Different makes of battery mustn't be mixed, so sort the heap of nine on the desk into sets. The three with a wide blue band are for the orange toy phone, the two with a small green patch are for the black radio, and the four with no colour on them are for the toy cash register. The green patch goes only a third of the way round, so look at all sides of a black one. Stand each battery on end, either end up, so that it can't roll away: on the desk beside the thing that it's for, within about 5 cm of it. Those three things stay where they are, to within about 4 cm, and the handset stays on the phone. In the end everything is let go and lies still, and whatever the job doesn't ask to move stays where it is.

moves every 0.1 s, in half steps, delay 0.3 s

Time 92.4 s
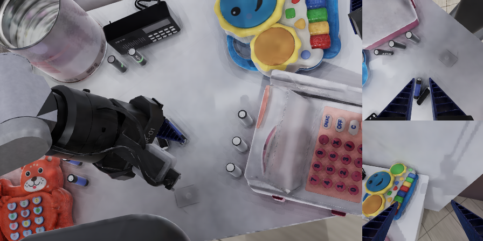C568 R516675337468559574592499540104e557676247 L437702288541591497443523421030e355624257

L493508502510518523500e536474520
L495506503509516519500
L496504501509516519500
L493504502511518522500
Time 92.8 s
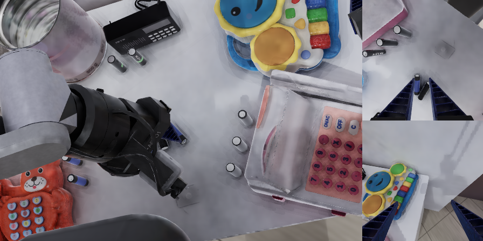C568 R516675337468559574592499540104e557676247 L435703289528596499432519429030e360621261

L498502499508516517500
L498502499507514514500
L498500501506514516500
L498500499506514516500
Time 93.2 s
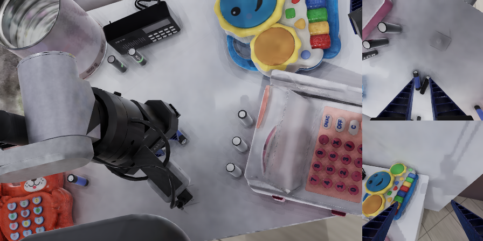C568 R516675337468559574592499540104e557676247 L433704290513599504422513439030e366617264

L498498501507512512500e528474505
L490494506509516519500e536464505
L485488509514522526500
L492492506510516517500
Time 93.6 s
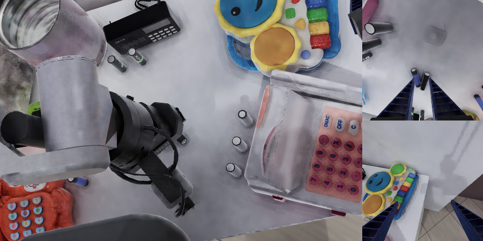C568 R516675337468559574592499540104e557676247 L432704291504600508416507446030e371614266

L500498500503506505500
hold
hold
L498512501511508507495
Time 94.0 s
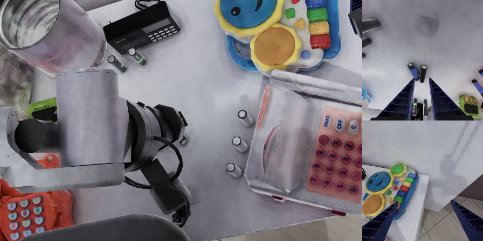C568 R516675337468559574592499540104e557676247 L430702293494599514411501454030e376610266

L493524502520514511495
L495524495516514508500
L497524497518514509500
L498528501522516510500
L495526497518514509500
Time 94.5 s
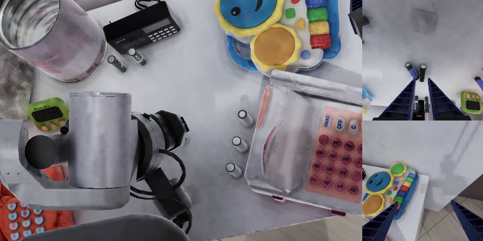C568 R516675337468559574592499540104e557676247 L428705294490596525409501459025e378610267

L497520495507508506500
L500520494
L501518496
L501516496
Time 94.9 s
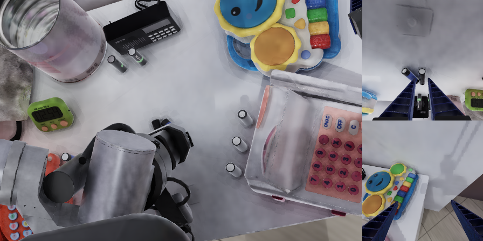C568 R516675337468559574592499540104e557676247 L427708295488592537406501466025e381611269

L503510497500500500474
L502506499500500500474
L502504499500502500487
L503504497498502499487
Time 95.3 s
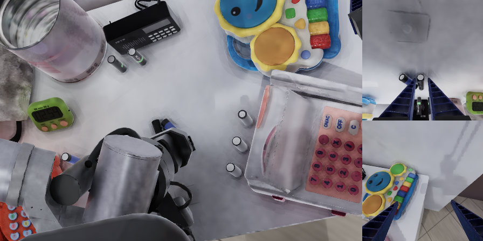C568 R516675337468559574592499540104e557676247 L427711294487592537406500467019e382613269

L503504497498500499487
L503494497
L503484497
L508472494495492488490
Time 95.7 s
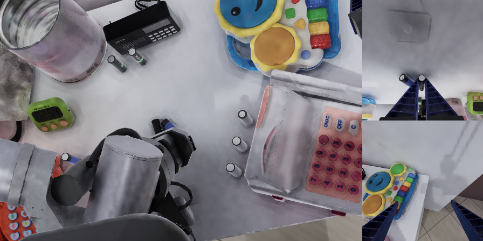C568 R516675337468559574592499540104e557676247 L427711295487592537406500467013e382613269

L514462493491480479490
L521462491489476472490
L526464488489476470490
L524468486489476472490
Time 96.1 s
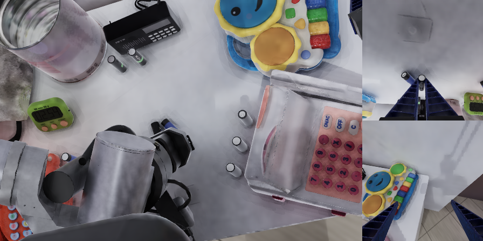C568 R516675337468559574592499540104e557676247 L428707292491594532408505460013e379611268

L527472484487476472490
L517482492493486481490
L504492501500494494490
hold
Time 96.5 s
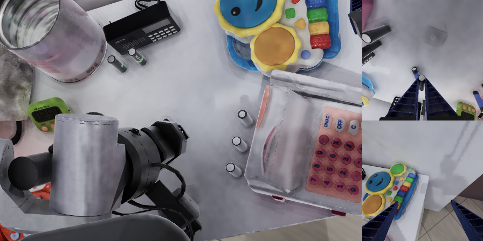C568 R516675337468559574592499540104e557676247 L433702289504597524417516446013e372609265

hold
hold
hold
L510498494494492490490
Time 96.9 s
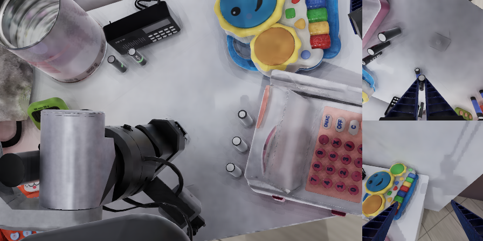C568 R516675337468559574592499540104e557676247 L435701288508597522421520442013e370609263

L520496487489484480490
L516498488490486483490
L516496488488484482490
L521496483486480476490
L515498490490486483490
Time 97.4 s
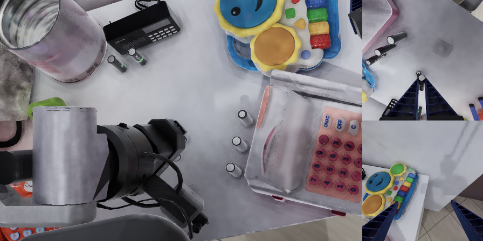C568 R516675337468559574592499540104e557676247 L437700287514597519426523437013e367610262

L516500486488486482490
L523496483486480476490
L513498491490486483490
L514498487490488483490
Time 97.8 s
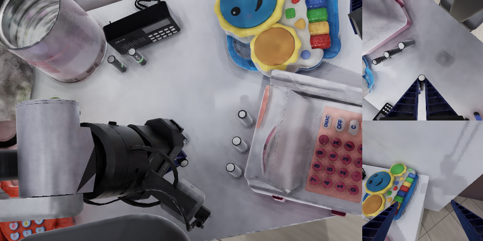C568 R516675337468559574592499540104e557676247 L440700284525596513437526427013e363612260

L521498485486482476490
L522498481483478471490
L522500481483478471490
L520500480483478471490
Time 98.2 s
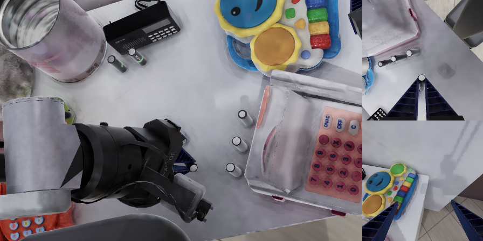C568 R516675337468559574592499540104e557676247 L444699281538592509450529418013e358615258

L520500480483480471490
L519500482483480471490
L519500482481480470490
L517500482483480469490
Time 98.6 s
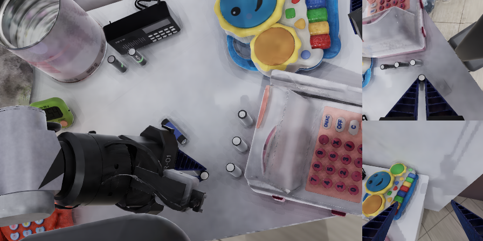C568 R516675337468559574592499540104e557676247 L449698278556583506469527409013e351620253

L517502484483480469490
L515506481483480471490
L515506483481480470490
L512506485482482468490
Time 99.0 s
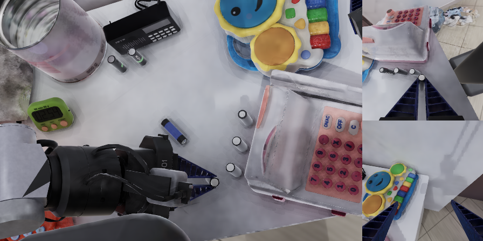C568 R516675337468559574592499540104e557676247 L454698275572569506488521403013e345626248

L509508488483480469490
L506510493483478471490
L504512493483480471490
L501514498488488482490
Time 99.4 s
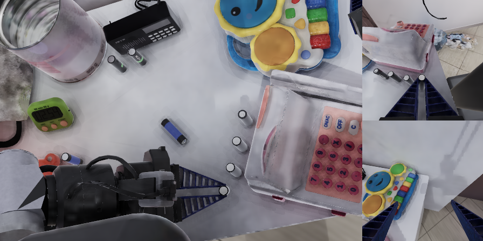C568 R516675337468559574592499540104e557676247 L457698272585552509505510401013e341634242

L500516500495496495490
L504510499
L505510497
L505504497499500498517
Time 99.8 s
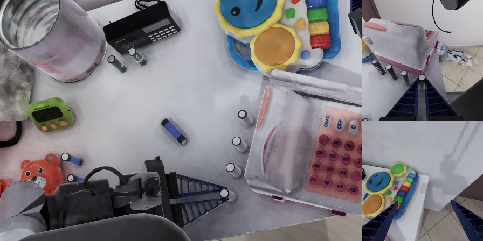C568 R516675337468559574592499540104e557676247 L457700271591539515516500401013e338644236

L505502497499500498517
L505500497498500499514
L505500497
L497486497
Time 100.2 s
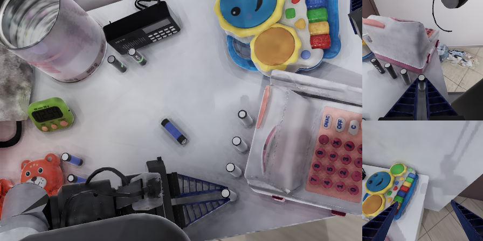C568 R516675337468559574592499540104e557676247 L457702271591539515517500401021e338645235

L489476495
L477466500492494490500
L474462504483486477500
L474468512478480475500
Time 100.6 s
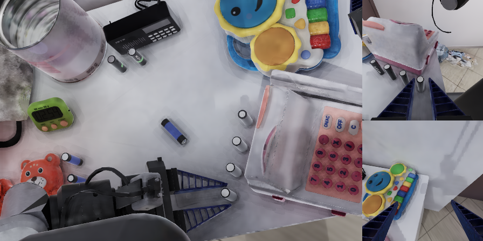C568 R516675337468559574592499540104e557676247 L457700271591539515516500401029e338646234

L477476517477478477500
L482480520477476479500
L486486521474476481500
L494490513484486490500
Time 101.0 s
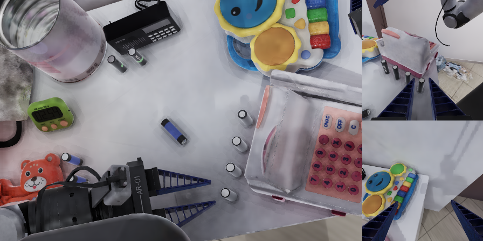C568 R516675337468559574592499540104e557676247 L453692272594527520524485404029e335650223

L501496502495496497500
hold
hold
hold
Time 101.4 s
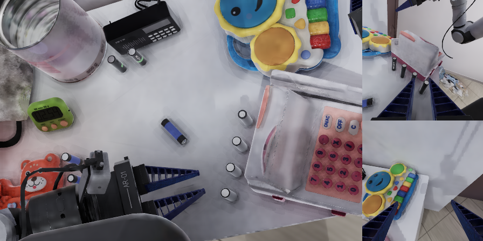C568 R516675337468559574592499540104e557676247 L450690275594521529534471411029e334653217

L495504511492494498500
L492506523484486498500
L489508526484484498500
L488508524480482499500
L487510526475478500500
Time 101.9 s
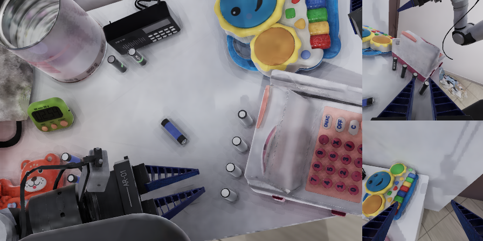C568 R516675337468559574592499540104e557676247 L450690277592521532538465414029e334652217

L492506514483486502500
L492506514483486502500
L488510522475480502500
L486512523472478505500
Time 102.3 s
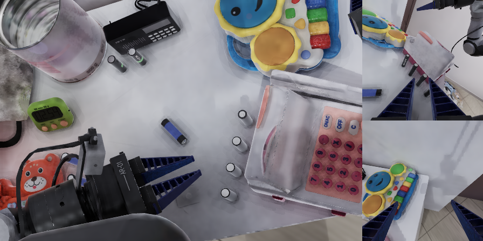C568 R516675337468559574592499540104e557676247 L448692282588525540547454424029e334648220

L484512521471478507500
L485510519471478509500
L485510519472478511500
L485510519472480511500
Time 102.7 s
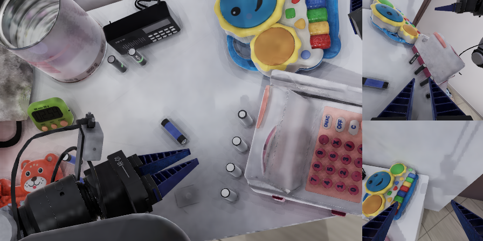C568 R516675337468559574592499540104e557676247 L446694286582534546557442442029e334638228

L487512517472480511500
L492512514472482511500
L495510511472482513500e528458534
L493510513474482514500e531462533
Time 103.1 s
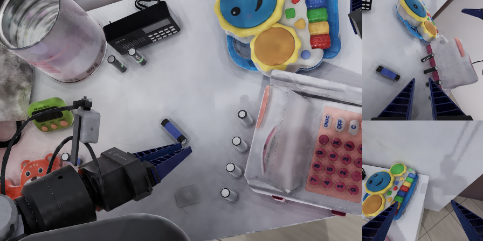C568 R516675337468559574592499540104e557676247 L442696290571550550569436467029e338625236

L494506513472482513500
L491508512471484515500
L490508514473484516500e542460530
L493508513473484516500e538474529
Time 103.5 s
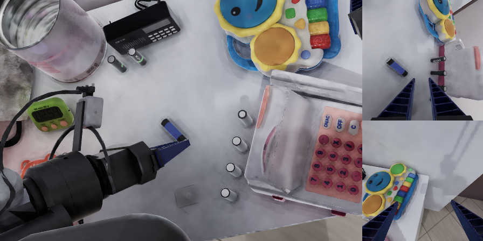C568 R516675337468559574592499540104e557676247 L440700292557569545578438495029e346615244

L494506513473484516500
L499500512485492510500
L495502511485492510500e516504517
L492508506476488514500e517516523
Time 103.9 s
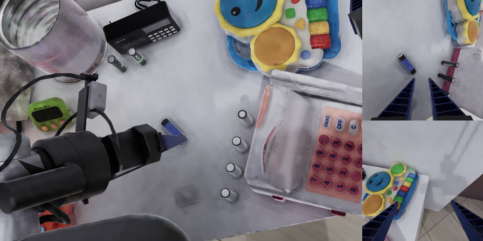C568 R516675337468559574592499540104e557676247 L438702293545582536584447515029e353608250

L500502506483490508500
L500500508483490508500
L495506503476488512500
L499500510485492510500e515522523
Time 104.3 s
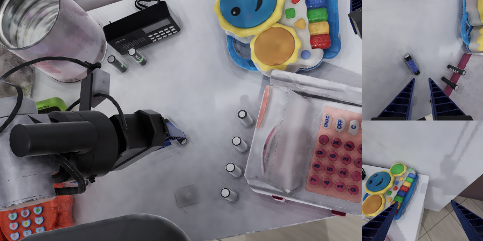C568 R516675337468559574592499540104e557676247 L437703295536589527586457527029e358607254

L497498510485492510500e515526523
L497502503478490511500
L500500506481490509500
L498500506483492510500
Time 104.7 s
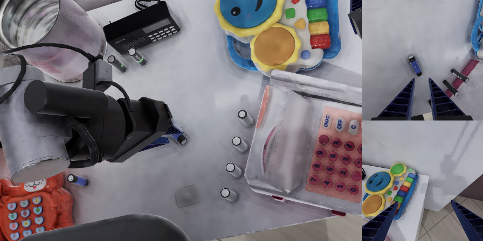C568 R516675337468559574592499540104e557676247 L435703295527595517587469539029e362608258

L498498506485492510500
L498496508485492509500
L500496506488494507500
L498492508480490511500
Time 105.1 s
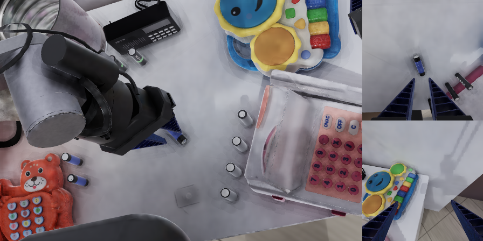C568 R516675337468559574592499540104e557676247 L434704296519598504586481548029e368611263

L494490509471488515500
L498492514483492510500
L502496509
hold
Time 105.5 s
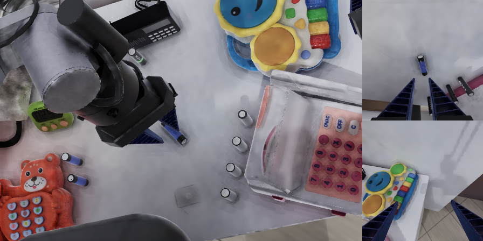C568 R516675337468559574592499540104e557676247 L433703296511599491584495555029e374612266

hold
hold
L501512502491494494500
L498522506483488485500
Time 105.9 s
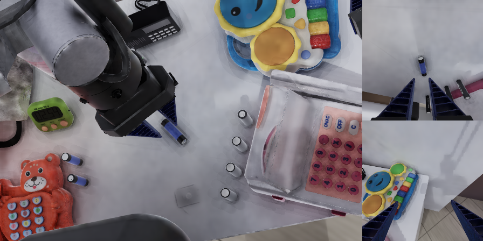C568 R516675337468559574592499540104e557676247 L433702297509599487582500557029e378614268

L494524509483486487500
L495524509483486487500
L500526508481486485500
L496524507485486488500
L498520506493494494500
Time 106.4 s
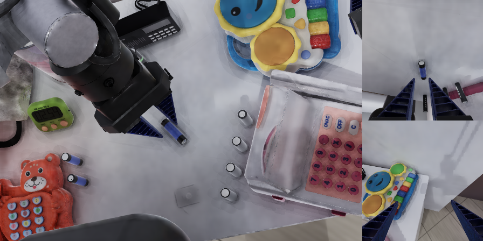C568 R516675337468559574592499540104e557676247 L432705298518596478578500563029e377619269

L501518502
L502516499
L500514500
L499510502500500500471
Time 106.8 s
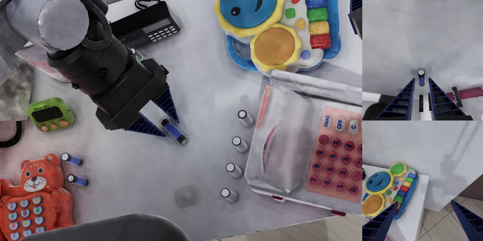C568 R516675337468559574592499540104e557676247 L432709299526592472574500568029e376626271

L499506502500500500471
L498504499500500500484
L498504499500500500487
L498504499499500502487
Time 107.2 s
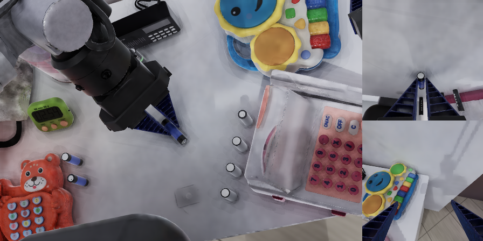C568 R516675337468559574592499540104e557676247 L432711299527592472574500567015e377627271

L498504499499500502487
L498494499
L498484499
L499480502516498494490
L501480504532498488490
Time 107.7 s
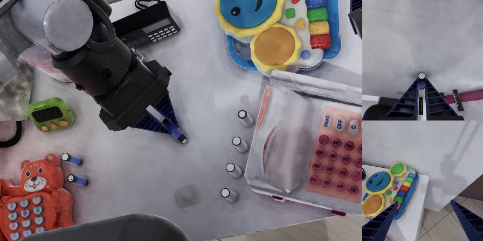C568 R516675337468559574592499540104e557676247 L432711299526592471574500567013e376627270

L496480501537500487490
L501480498537502487490
L498480499539500487490
L497480497538500489490
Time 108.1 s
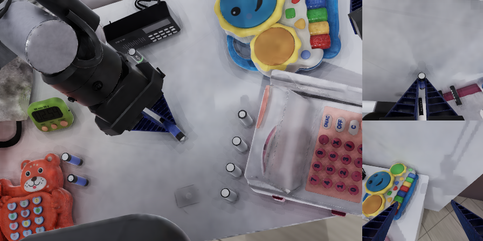C568 R516675337468559574592499540104e557676247 L432709300531594485573487567013e368622266

L497480495536502489490
L497480497536504489490e449490449
L495480497536504489490
L497478495537504487490
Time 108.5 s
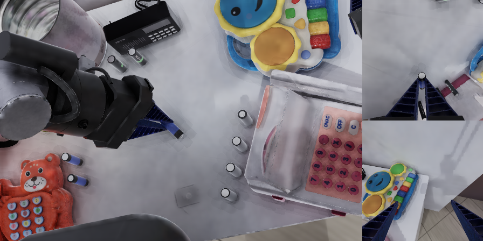C568 R516675337468559574592499540104e557676247 L432705301539591511571463560013e356617257

L493480494536506489490
L492482492536506491490
L492482492536506491490
L494482490536508491490
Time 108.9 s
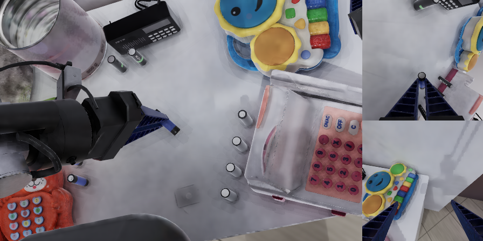C568 R516675337468559574592499540104e557676247 L432700301548580536568440542013e346616245

L495488495520504495490
L497496495
L497496503
L495496503
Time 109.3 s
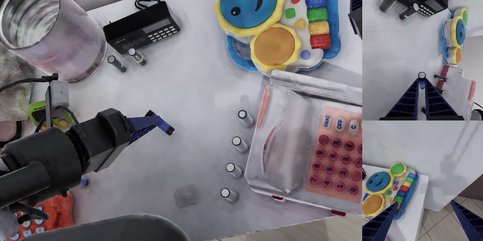C568 R516675337468559574592499540104e557676247 L431697300553569550567430525013e340618238

L495496503
L495496503
L497498503
hold
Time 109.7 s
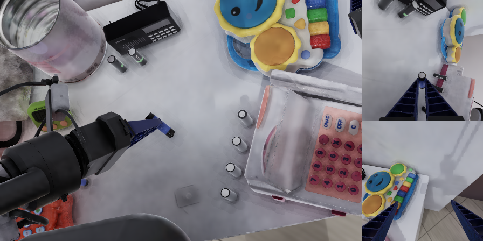C568 R516675337468559574592499540104e557676247 L431697300554568550566429524013e340619237

hold
L492496500517504498490
L484492498532508496490
L487492486532512496490
L491488487532512496490
L491486487533512499490
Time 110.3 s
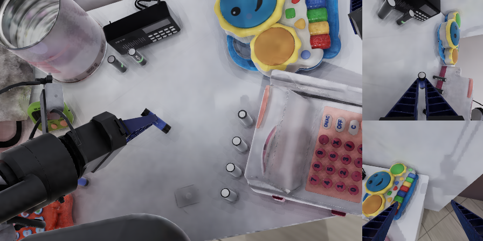C568 R516675337468559574592499540104e557676247 L429696301555563556567427516013e338621234

L488486484533514500490
L488484482531516500490
L486486482531516502490
L480488482530514504490
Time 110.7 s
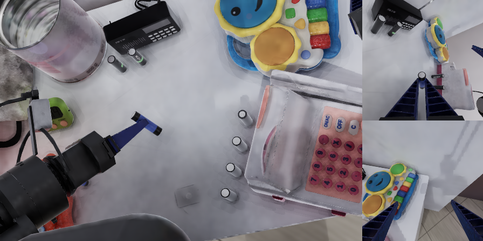C568 R516675337468559574592499540104e557676247 L427692299561546564566426491013e333628223

L478490482530516506490
L489496489518510503490
L484498490514508504490
L486494484521514506490
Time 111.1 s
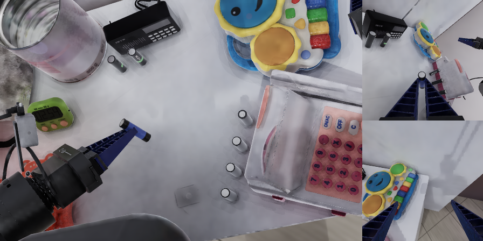C568 R516675337468559574592499540104e557676247 L424688295570531565565434462013e331636209

L481496487519510505490
L478498488515508506490e511532457
L480498482516512508490
L478500482516512508490
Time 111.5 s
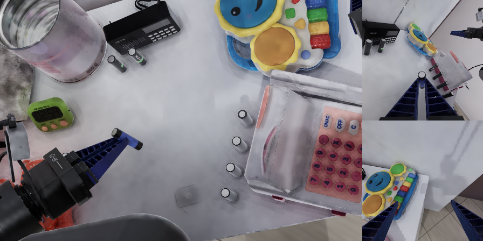C568 R516675337468559574592499540104e557676247 L421687292573526563564443449013e332645198

L486500492509506505490
L486502492507506504490
L484504483510510509490
L478506482512510509490
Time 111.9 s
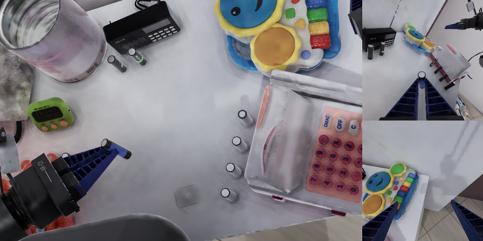C568 R516675337468559574592499540104e557676247 L418687289576525559563452439013e334650191

L483504485511510507490
L481506487510508509490
L479508484510508511490
L480510482510510511490
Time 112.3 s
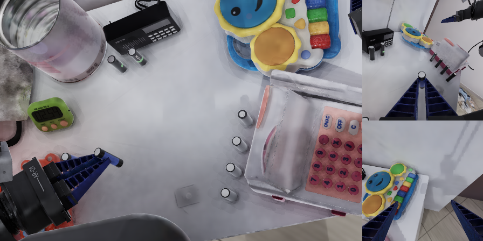C568 R516675337468559574592499540104e557676247 L414688286579526555561461431013e335651188

L480510482510510511490
L480510482507508512490e501488490
L480512482507508512490e498484491
L480514480507510512490
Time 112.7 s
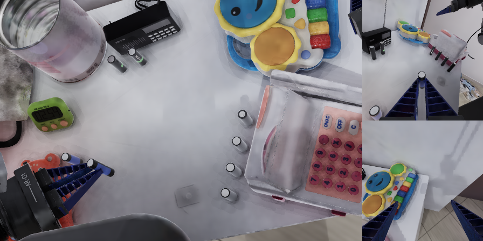C568 R516675337468559574592499540104e557676247 L411690282581529551558471424013e336652185

L480516480507510514490
L487510488504506509490
L487512486504506509490
L484516483505508514490
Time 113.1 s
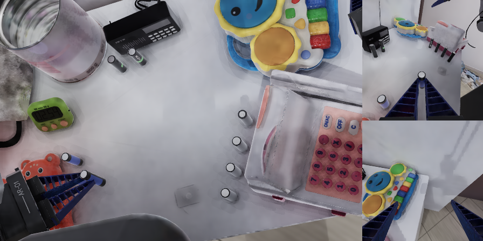C568 R516675337468559574592499540104e557676247 L407692279581533548555481419013e336650183

L482518481504510516490
L484518481504510516490
L486522484505508514490
L488524484505508514490
